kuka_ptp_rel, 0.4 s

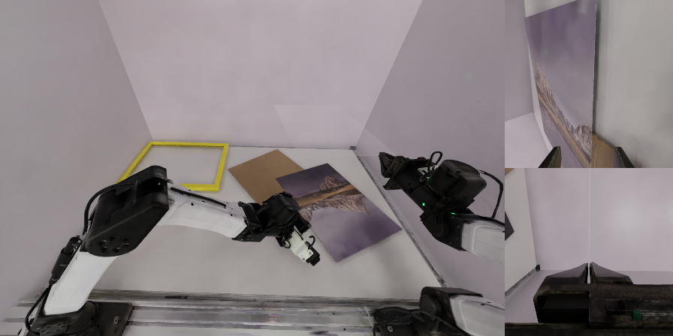R joints -1 59 22 36 -8 91, 360 -383 260, 99 12 -2, 3 -1 100, 1. L joints -67 132 88 8 0 89, 235 -160 56, 31 -73 -61, -25 55 -80, 41. Camera -89 6 590, 76 0 -66, 2 -100 1

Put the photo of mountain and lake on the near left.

R: GRIP(0.0)
L: PTP_REL {A1 0.02, A2 4.84, A3 -0.50, A4 5.37, A5 -0.07, A6 0.05}
L: GRIP(39.7)
